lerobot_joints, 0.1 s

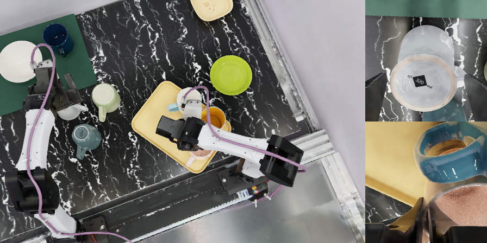R joints 48 79 53 -60 12 70, 151 -144 77, 21 -9 -97, -38 -92 0, 6. L joints -15 113 90 -43 -9 -15, 433 206 90, 45 5 -89, 3 -100 -4, 88. Camera -20 -58 1306, 20 -7 -98, -35 -94 0
{"right_j1.pos": 47.7, "right_j2.pos": 78.5, "right_j3.pos": 52.6, "right_j4.pos": -59.9, "right_j5.pos": 12.4, "right_j6.pos": 69.8, "right_grip.pos": 7, "left_j1.pos": -15.4, "left_j2.pos": 113.1, "left_j3.pos": 90.4, "left_j4.pos": -42.6, "left_j5.pos": -9.4, "left_j6.pos": -14.9, "left_grip.pos": 100}

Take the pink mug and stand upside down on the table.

{"right_j1.pos": 51.4, "right_j2.pos": 67.7, "right_j3.pos": 53.8, "right_j4.pos": -59.3, "right_j5.pos": 9.6, "right_j6.pos": 69.4, "right_grip.pos": 0, "left_j1.pos": -13.6, "left_j2.pos": 108.6, "left_j3.pos": 94.2, "left_j4.pos": -50.5, "left_j5.pos": 3.9, "left_j6.pos": -17.2, "left_grip.pos": 100}
